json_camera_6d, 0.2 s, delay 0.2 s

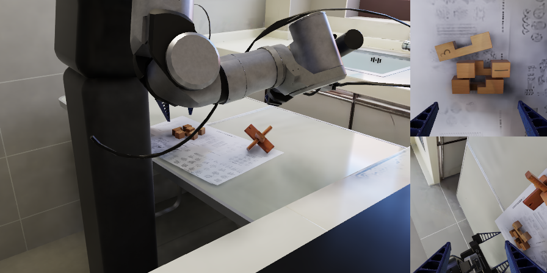R 159 -127 966, -6 6 100, -18 98 -7, 57. L -76 -65 1200, 12 96 25, -70 27 -66, 86. Camera 451, 0 -93 -38
{"right": {"position": [0.159, -0.127, 0.966], "rotation": [0.982, 0.180, 0.050, -0.177, 0.982, -0.070], "gripper": 0.057}, "left": {"position": [-0.076, -0.065, 1.200], "rotation": [0.701, 0.097, -0.706, -0.702, 0.266, -0.661], "gripper": 0.086}}

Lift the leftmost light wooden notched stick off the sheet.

{"right": {"position": [0.159, -0.127, 0.965], "rotation": [0.982, 0.182, 0.052, -0.179, 0.982, -0.069], "gripper": 0.057}, "left": {"position": [-0.075, -0.049, 1.205], "rotation": [0.700, 0.097, -0.708, -0.704, 0.263, -0.660], "gripper": 0.086}}
